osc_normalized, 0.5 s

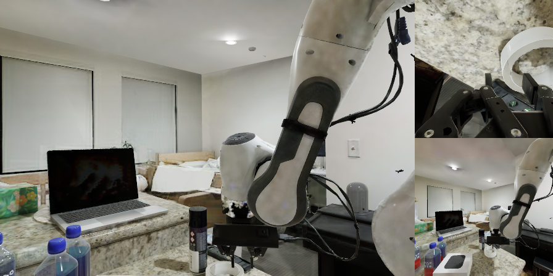R 425 -112 54, 21 -29 -93, 79 61 -1, 43. Camera 23 399 365, 72 -70 1, -70 -72 -1

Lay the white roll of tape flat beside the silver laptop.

[0.000, -0.002, -0.100, 0.013, -0.004, -0.006, 0.04]
